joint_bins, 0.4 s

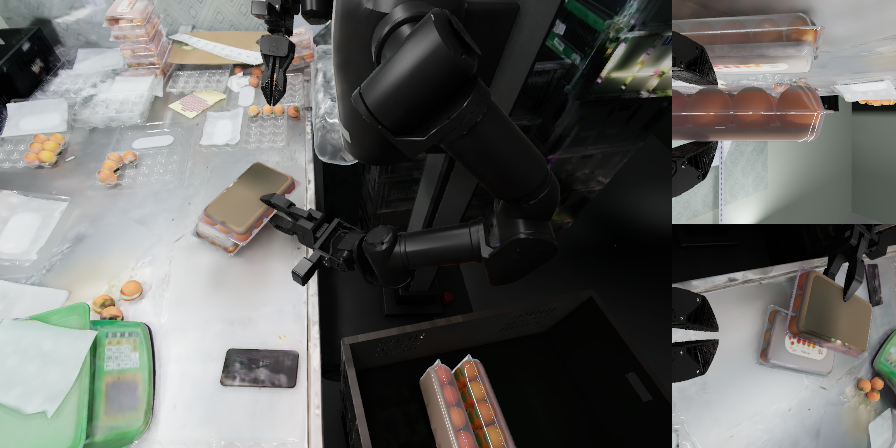R joints 28 -45 -26 -151 2 52 82, 273 -229 227, 17 57 -80, 96 -29 0, 7. L joints 46 12 -5 -114 84 19 -29, 277 72 125, 85 -53 0, 0 0 100, 51. Camera 112 633 756, -1 -62 -78, -100 2 0

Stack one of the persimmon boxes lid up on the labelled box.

128 128 128 128 128 128 128 217 97 132 105 158 131 108 127 28
